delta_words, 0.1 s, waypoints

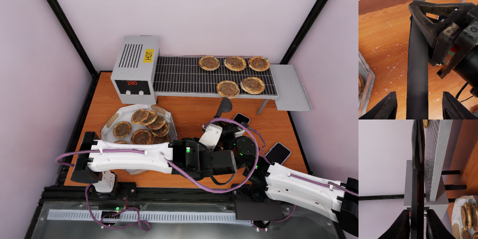R 135 624 379, -36 3 93, -3 100 -4, 14. L 89 606 265, 29 68 67, 92 1 -40, 42. Camera 851, -1 85 52, 100 2 0

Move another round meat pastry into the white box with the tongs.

R down 1 tipaway 0 close 6 L up 1 near 1 tipaway 0 close 6
